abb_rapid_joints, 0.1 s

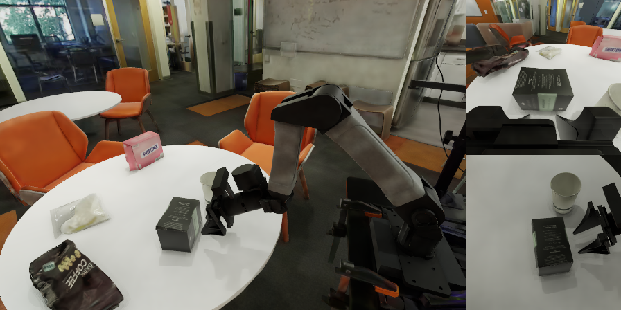R joints -6 139 51 63 -18 -8, 489 -4 47, 89 21 -40, 23 -97 0, 56. Camera 224 456 573, 31 -82 -49, -94 -35 -3
MoveAbsJ [-5.9,138.8,51.3,62.9,-17.6,-8.3], vmax, fine, tool0;
g_MoveTo 56.2;

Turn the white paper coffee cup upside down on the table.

MoveAbsJ [-10.5,137.4,42.8,68.5,-23.8,-11.1], vmax, fine, tool0;
g_MoveTo 65.8;
